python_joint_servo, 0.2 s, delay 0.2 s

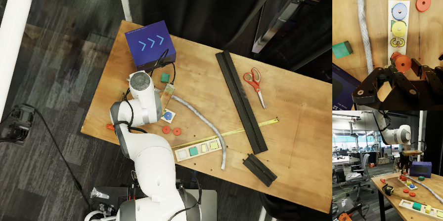R joints -11 21 20 -117 -9 135 -52, 586 86 91, -1 -1 -100, -92 40 0, 36. Camera 332 -14 1374, 17 1 -99, 6 -100 0
arm.servo_j([-0.188, 0.366, 0.345, -2.038, -0.165, 2.362, -0.913])
arm.gripper.move(0.036)

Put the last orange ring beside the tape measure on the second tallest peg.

arm.servo_j([-0.173, 0.406, 0.341, -2.025, -0.176, 2.395, -0.889])
arm.gripper.move(0.020)
